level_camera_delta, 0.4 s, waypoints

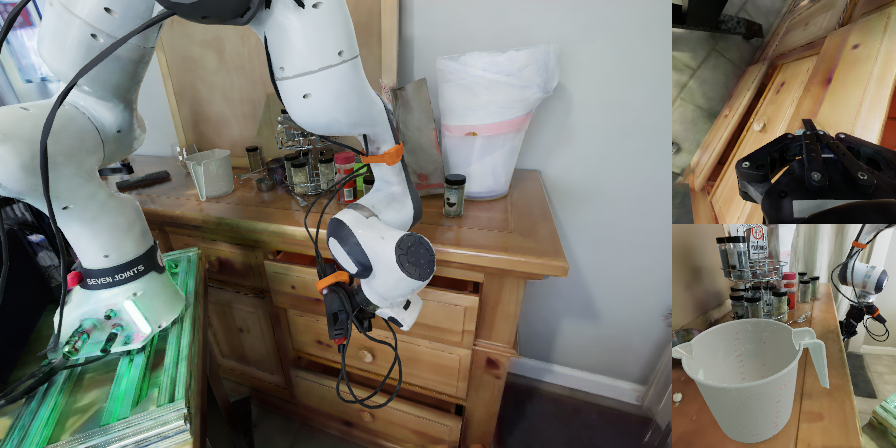R -14 524 585, -30 76 57, -13 -62 77, 0. Camera 348, -4 45 89, 100 9 0

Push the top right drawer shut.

R520510531498503503500
